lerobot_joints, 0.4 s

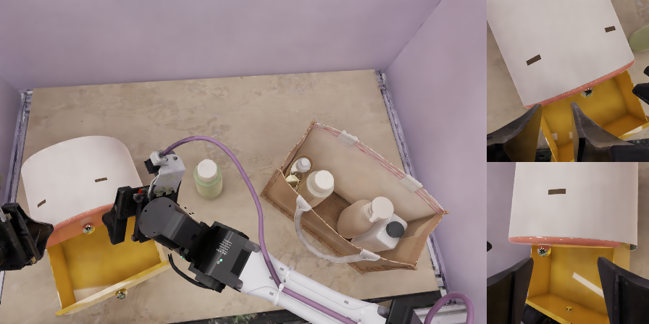R joints 61 106 93 -12 7 50, 264 190 251, 53 73 -43, 36 -66 -66, 73. L joints 14 56 78 -67 13 5, 228 327 295, 72 -4 -70, 3 -99 10, 31. Camera 139 2 852, 35 -6 -93, -2 -100 5
{"right_j1.pos": 61.0, "right_j2.pos": 106.4, "right_j3.pos": 92.6, "right_j4.pos": -11.7, "right_j5.pos": 7.1, "right_j6.pos": 50.5, "right_grip.pos": 83, "left_j1.pos": 14.2, "left_j2.pos": 56.4, "left_j3.pos": 78.3, "left_j4.pos": -66.9, "left_j5.pos": 13.0, "left_j6.pos": 4.7, "left_grip.pos": 35}

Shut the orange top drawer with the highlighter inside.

{"right_j1.pos": 52.6, "right_j2.pos": 110.1, "right_j3.pos": 106.6, "right_j4.pos": -42.3, "right_j5.pos": -3.4, "right_j6.pos": 27.8, "right_grip.pos": 83, "left_j1.pos": 28.2, "left_j2.pos": 42.6, "left_j3.pos": 64.7, "left_j4.pos": -76.3, "left_j5.pos": 14.5, "left_j6.pos": -0.5, "left_grip.pos": 36}
